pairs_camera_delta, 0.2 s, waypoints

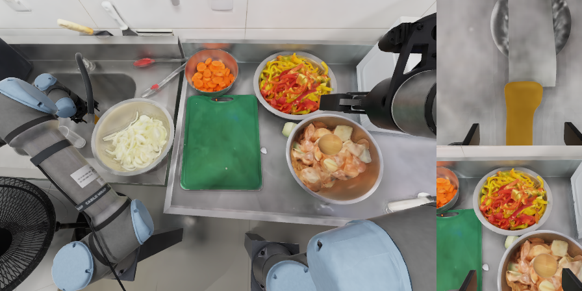R 260 -83 410, 9 -19 98, 100 5 -8, 87. L -696 -161 1144, 6 33 94, -63 75 -22, 88. Camera 1020, -5 -33 -94

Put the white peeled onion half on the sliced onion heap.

R: grip=+1 | L: position x=-14 y=-16 z=-36 rotation rx=+0.1 ry=+0.1 rz=+1.4
